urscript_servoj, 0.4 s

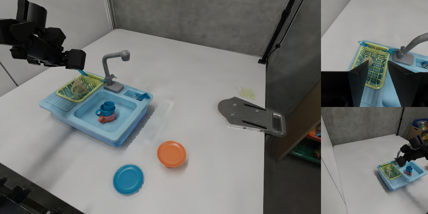R joints 16 130 107 -24 1 2, 578 162 239, 65 16 -74, 24 -97 0, 37. Camera 206 -359 576, 65 28 -71, 40 -91 1
servoj([0.2806, 2.2753, 1.8683, -0.4271, 0.0253, 0.0283])
rq_move(146)

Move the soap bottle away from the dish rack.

servoj([0.3474, 2.4820, 1.9320, -0.2938, 0.0491, 0.0576])
rq_move(143)
